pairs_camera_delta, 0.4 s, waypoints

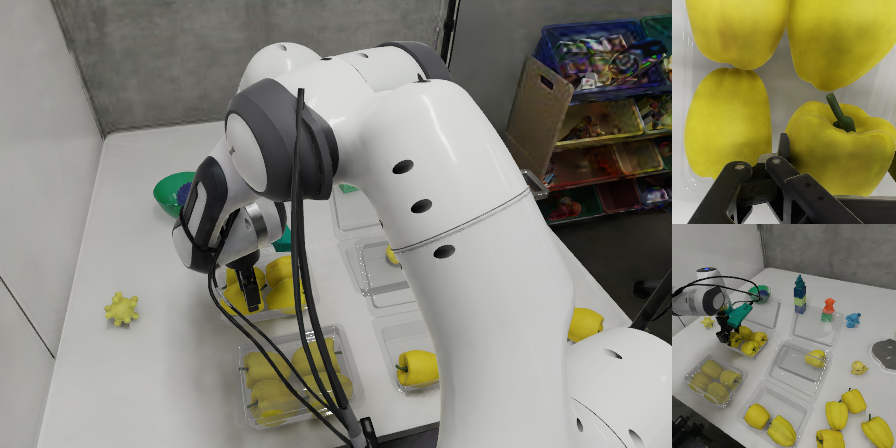R -183 153 1024, 2 77 64, 37 59 -71, 70. Camera 860, 0 -75 -66

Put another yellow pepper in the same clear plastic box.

position x=-5 y=-1 z=+12 rotation rx=+1.2 ry=-1.1 rz=+0.5 grip=+12
